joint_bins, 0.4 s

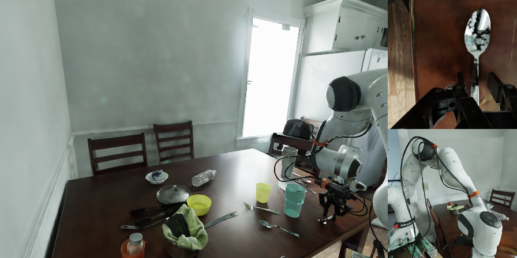R joints -51 37 -21 -123 36 145 16, 159 -489 17, 7 15 -99, 90 -43 -1, 36. Camera 190 546 622, 59 -77 -24, -79 -61 3

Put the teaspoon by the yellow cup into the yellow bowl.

127 128 129 128 128 129 128 93
